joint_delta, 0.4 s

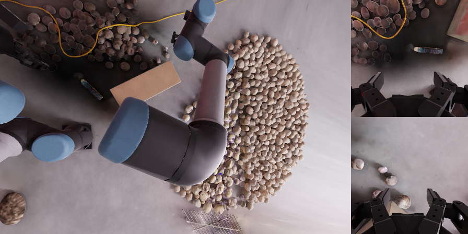R joints -207 -84 117 -122 -90 -11, 482 -326 136, -1 0 -100, -28 -96 0, 62. L joints -205 -117 116 -89 -91 16, 324 226 309, 0 -1 -100, -66 -75 1, 85. Camera 153 -123 854, -5 -23 -97, 0 -97 23

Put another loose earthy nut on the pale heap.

R561528536432502551501 L500500500500500500501
